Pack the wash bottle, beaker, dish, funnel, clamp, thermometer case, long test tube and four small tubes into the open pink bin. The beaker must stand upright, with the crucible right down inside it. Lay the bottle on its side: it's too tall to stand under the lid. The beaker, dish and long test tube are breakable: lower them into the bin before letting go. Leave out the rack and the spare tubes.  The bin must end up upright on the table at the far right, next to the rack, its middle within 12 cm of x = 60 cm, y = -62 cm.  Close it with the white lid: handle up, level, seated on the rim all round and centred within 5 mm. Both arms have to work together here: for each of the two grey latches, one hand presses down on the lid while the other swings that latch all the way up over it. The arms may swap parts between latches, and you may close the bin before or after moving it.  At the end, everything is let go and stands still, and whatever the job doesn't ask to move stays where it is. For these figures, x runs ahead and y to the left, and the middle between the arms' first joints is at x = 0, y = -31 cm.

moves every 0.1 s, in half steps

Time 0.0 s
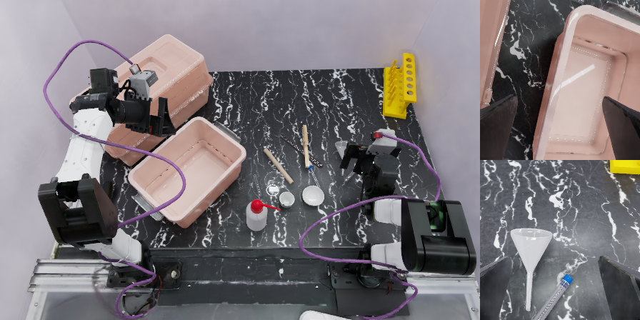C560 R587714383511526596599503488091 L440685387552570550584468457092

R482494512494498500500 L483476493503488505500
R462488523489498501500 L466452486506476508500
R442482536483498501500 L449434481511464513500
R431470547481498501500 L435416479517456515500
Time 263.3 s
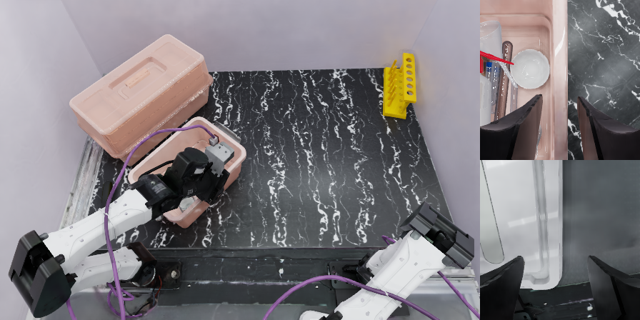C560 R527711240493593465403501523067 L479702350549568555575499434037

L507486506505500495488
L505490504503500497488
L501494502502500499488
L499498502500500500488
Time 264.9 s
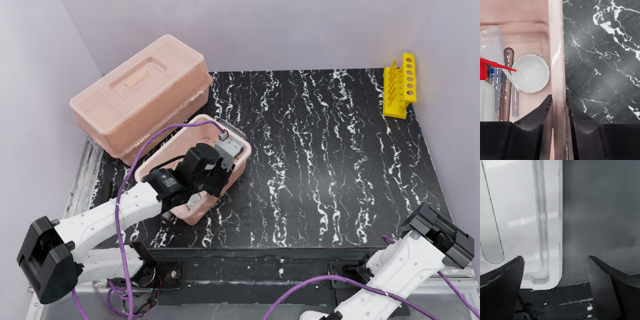C560 R527711240493593465403501523067 L486701354548567557575502434014

L598496530500506494500
L602498529498508493500
L600498528498508493500
L600498528498510493500
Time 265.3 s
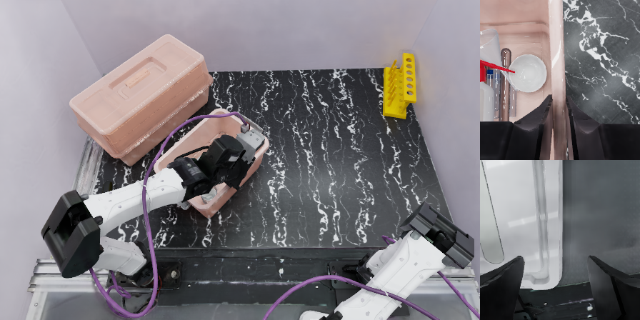C560 R527711240493593465403501523067 L498701359549567556574502433014

L601498527498510493500
L601500525500510494500
L604498523500512494500
L604498521500512494500
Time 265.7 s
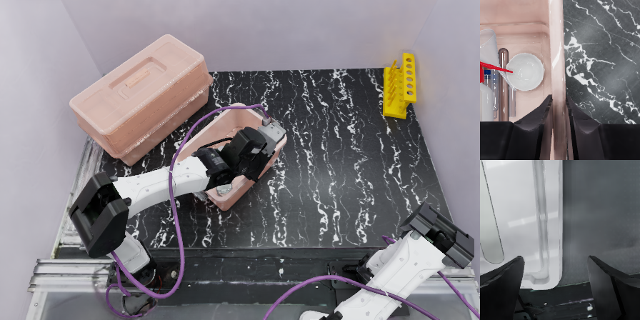C560 R527711240493593465403501523067 L511701364551567555572502431014

L604500523498514493500
L600500522498514493500
L596500519497514495500
L592500514497516495500
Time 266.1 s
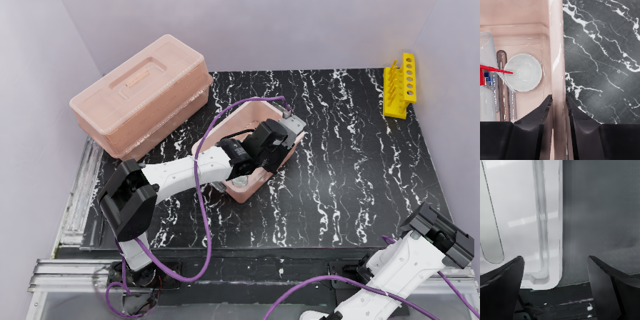C560 R527711240493593465403501523067 L524701369553566554570502429014

L570500503497514495500
L561502499497514497500
L555502497495514496500
L556502499495514496500
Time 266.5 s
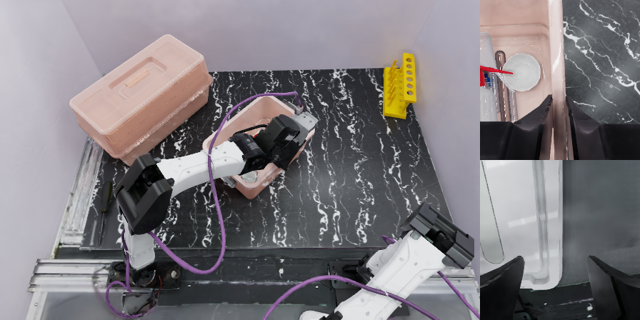C560 R527711240493593465403501523067 L531701372554566553569502428014

L555502497497514497500
L548502493497516497500
L544502490497516497500
L538502490497514497500
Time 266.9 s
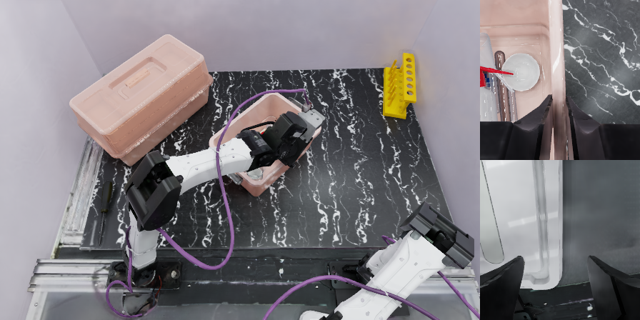C560 R527711240493593465403501523067 L535701373555566552568502427014

L537502488497514497500
L539502488497514497500
L540502491497516497500
L542502491497516497500
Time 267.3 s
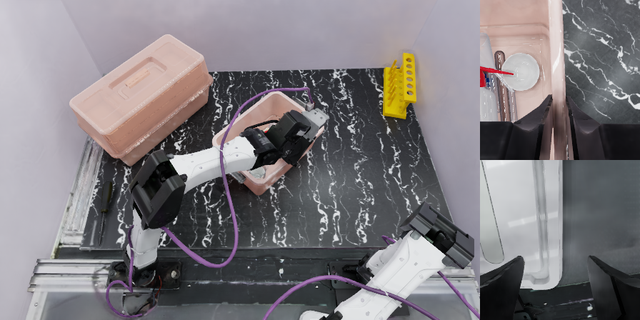C560 R527711240493593465403501523067 L538701374555566552567502426014

L537502488497514497500
L529502485497514497500
L525504484497514497500
L523502484497514497500
L523502484497514497500
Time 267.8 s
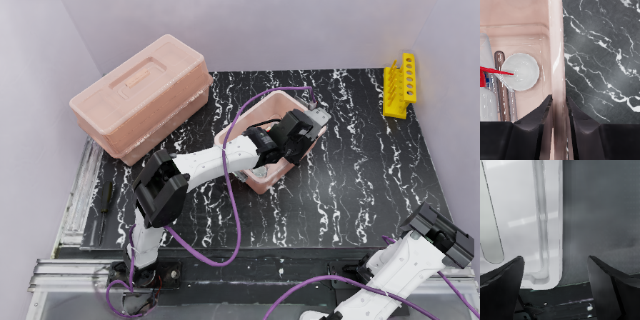C560 R527711240493593465403501523067 L539701375555566551567502426014

L523504484497512497500
L523502484497512497500
L518502487497510497500
L513502489497508497500
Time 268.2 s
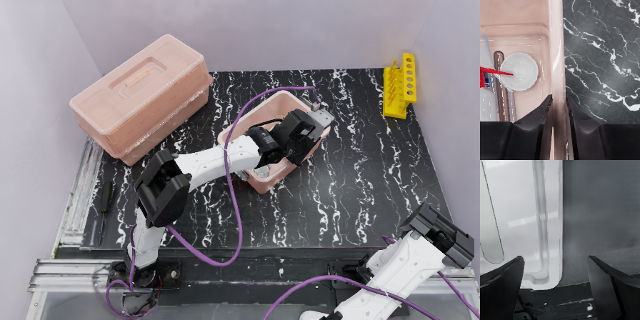C560 R527711240493593465403501523067 L541701374558566548564501423014

L509502492
L504502495
L503502497
hold
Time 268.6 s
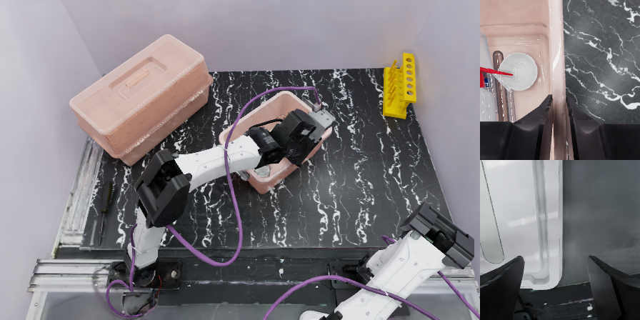C560 R527711240493593465403501523067 L541701373559566547562500422014

hold
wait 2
L501502498498498499527
L500502500500498500527
L498502501500496500522
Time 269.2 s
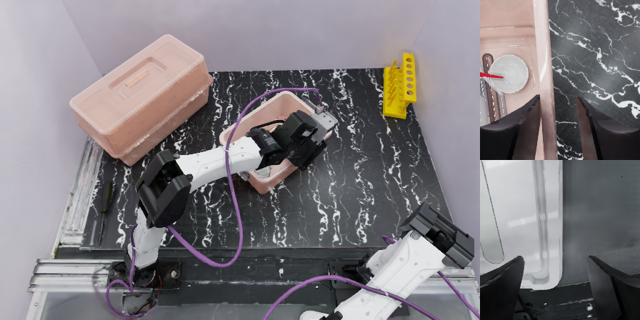C560 R527711240493593465403501523067 L544701370562566543559497420039

L485502515503492503500
L482502518503490503500
L482502518503490503500
L485502517503492503500
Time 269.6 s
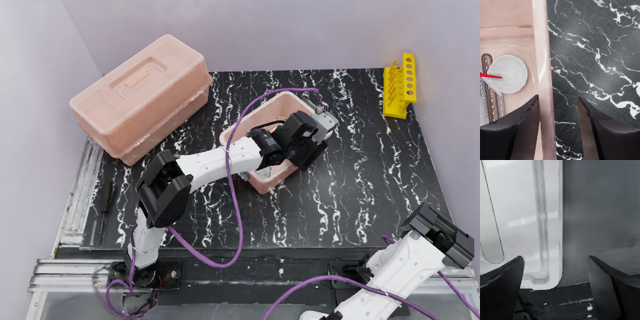C560 R527711240493593465403501523067 L544700370562565544560497420040

R497518489507500498491 L481478507503494503500
R494536477514500496491 L477456500503496503500
R493552467520498495481 L469430493
R486552461520500497487 L462406487504498499500
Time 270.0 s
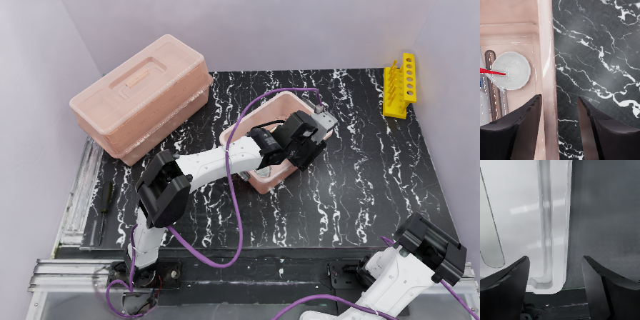C560 R528718238498596474402504521051 L543700370560567544561498421040

R479536463514502502480 L441390487505498495500
R476526468511502505489 L422388488508498494500
R478518475509502507492 L415404490506498493500
R481516480505502505500 L400436492505498497500
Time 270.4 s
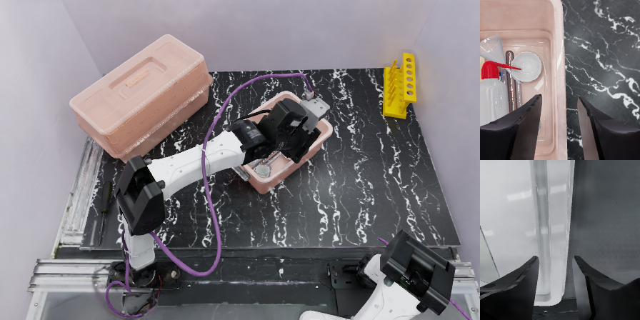C560 R527724235500598482402503520036 L535683370563560549563498422040

R484516483 L394464491502498501500
R483516485496504505500 L394476484501502502500
R485510485496504505500 L397470483504502499500
R488506490 L399462484507504496500
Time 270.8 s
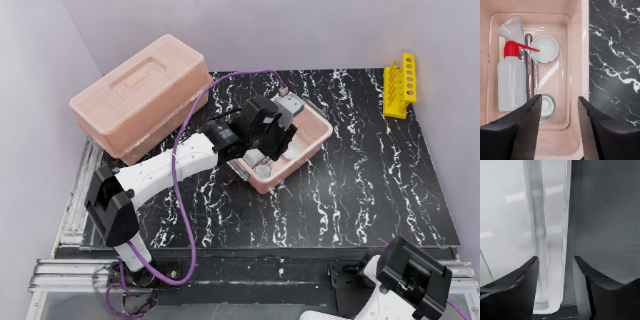C560 R526726233498598481402502520036 L520680369562559551566497425040

R495504496 L399462484507504496500
R497504497 L401464484510506494500
R499504498 L402468485510506494500
R498504499 L404476481510506494500
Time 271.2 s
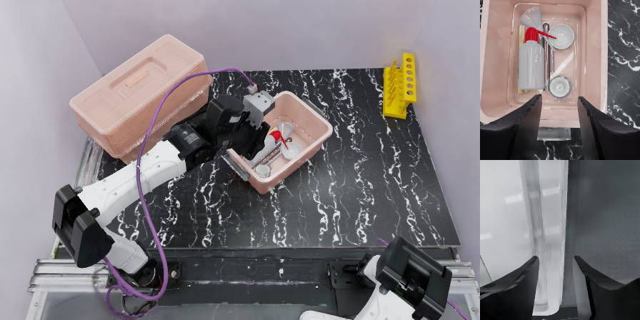C560 R526727233497598481402501521036 L505674367563555555567497426040

L408476480510506493505
L408478478510506493505
L411478477510506493500
L412482475513506491505
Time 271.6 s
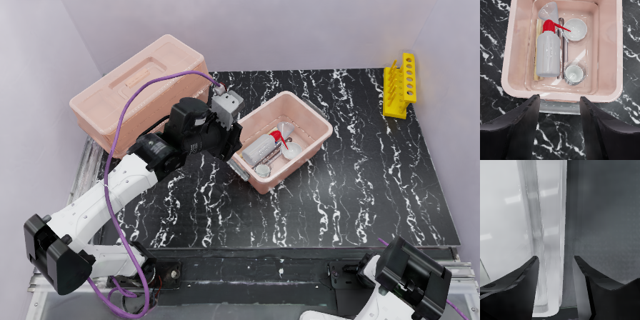C560 R525727232497598481402501521036 L490670366564549559569497428045

L418488473510508493505
L429494472510508494500
L446494476509510496500
L469504479504510499500
